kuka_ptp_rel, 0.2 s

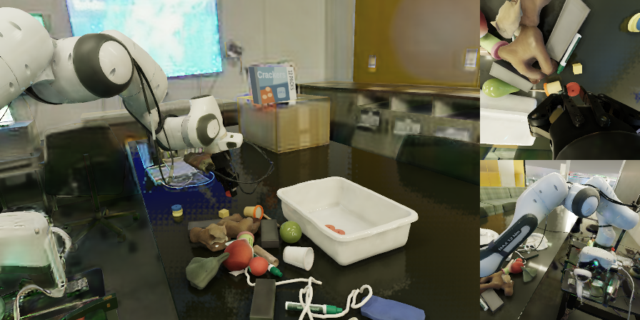R joints 45 62 -5 -69 -3 143 33, 613 525 101, 23 7 -97, -22 98 2, 34. Camera 268 -431 528, 36 89 -30, 92 -39 -7

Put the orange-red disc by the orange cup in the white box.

PTP_REL {A1 0.08, A2 -0.07, A3 -0.13, A4 0.03, A5 0.15, A6 -0.16, A7 -0.08}
GRIP(0.3)
